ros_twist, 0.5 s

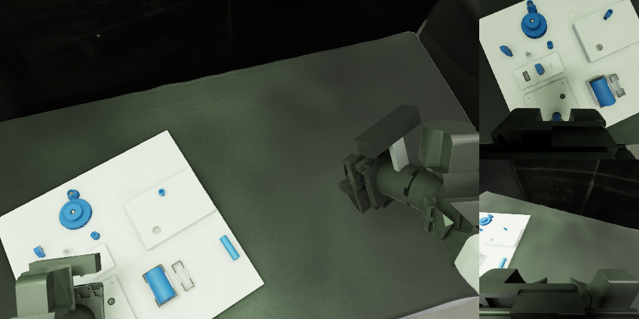R 331 -268 134, 72 27 -64, 35 -94 0, 48. L 227 214 42, 34 -5 -94, -16 -99 0, 13. Camera 140 -7 754, 41 -12 -90, -29 -96 0

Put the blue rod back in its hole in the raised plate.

right_twist: {linear: {x: 0.000, y: 0.000, z: 0.000}, angular: {x: 0.00, y: 0.00, z: 0.00}}
right_gripper: {position: 0.047}
left_twist: {linear: {x: 0.000, y: 0.001, z: 0.054}, angular: {x: -0.03, y: -0.20, z: 0.00}}
left_gripper: {position: 0.000}
